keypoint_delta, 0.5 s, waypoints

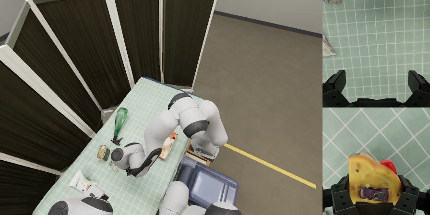R -231 1096 202, -1 100 0, 37 0 -93, 60. L -291 847 -31, 3 100 1, 87 -2 -49, 85. Camera 1159, 0 84 54, 100 0 0

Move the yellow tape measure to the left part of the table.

R462524448523500465480499534 L501500500499500501499499501
